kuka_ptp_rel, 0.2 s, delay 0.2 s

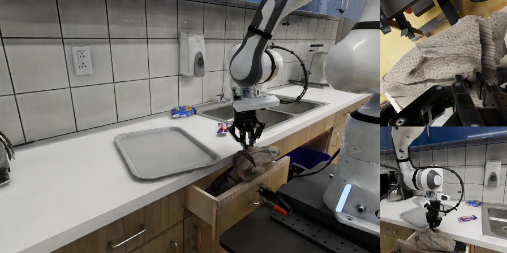R joints -38 5 31 -156 -8 148 29, 345 -35 42, -20 -1 -98, 49 87 -10, 20. Camera -122 649 397, 71 -63 -32, -67 -75 0

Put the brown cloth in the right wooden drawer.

PTP_REL {A1 1.13, A2 2.49, A3 -3.83, A4 -1.46, A5 -6.91, A6 8.31, A7 0.16}
GRIP(0.0)
